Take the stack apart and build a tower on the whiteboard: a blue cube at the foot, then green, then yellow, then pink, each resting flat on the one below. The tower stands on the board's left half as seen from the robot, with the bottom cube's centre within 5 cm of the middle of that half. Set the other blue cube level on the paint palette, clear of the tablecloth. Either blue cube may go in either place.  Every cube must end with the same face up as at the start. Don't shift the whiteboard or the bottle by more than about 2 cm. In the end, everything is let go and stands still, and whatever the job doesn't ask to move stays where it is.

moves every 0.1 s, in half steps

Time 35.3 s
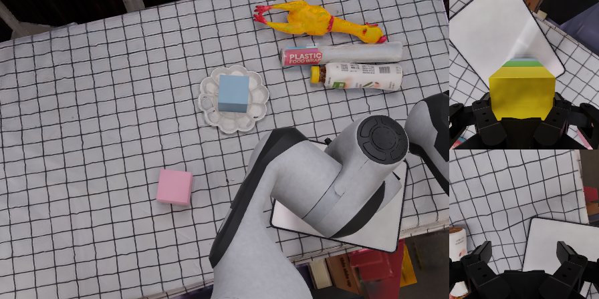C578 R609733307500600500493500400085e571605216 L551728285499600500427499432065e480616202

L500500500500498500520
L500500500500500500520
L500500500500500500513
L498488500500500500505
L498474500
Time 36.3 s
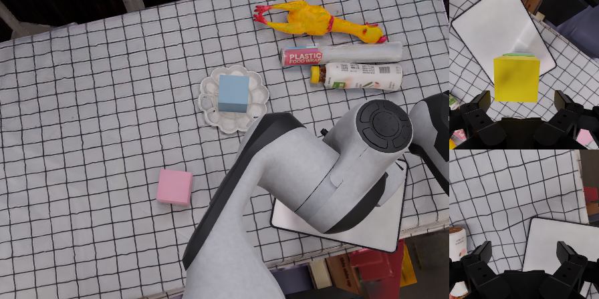C578 R609733307500600500493500400085e571605216 L545714286499600499432499427085e471612200

L406504497500478500500
L390526497502476500500
L385536498502474500500
L385544498502472499500
L385546498500472498500
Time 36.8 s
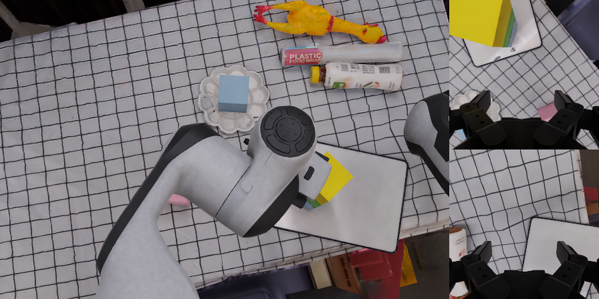C578 R609733307500600500493500400085e571605216 L516721286500600500451500413085e455607198

L387548498500474500500
L388548496500474500500
L392548497502474500500
L390548497502474500500
L396554498500476500500
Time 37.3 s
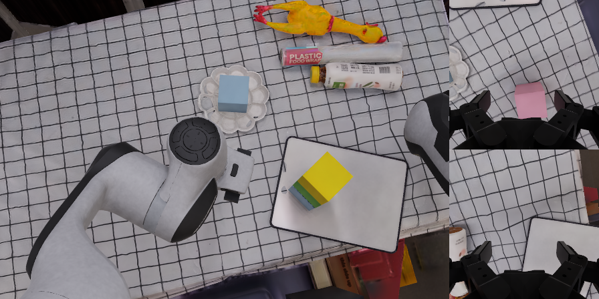C578 R609733307500600500493500400085e571605216 L487734286499600500475499403085e446606198

L402558500500476500500
L424556499500482500500
L445556499502488500500
L476540498500494498500
L488530497
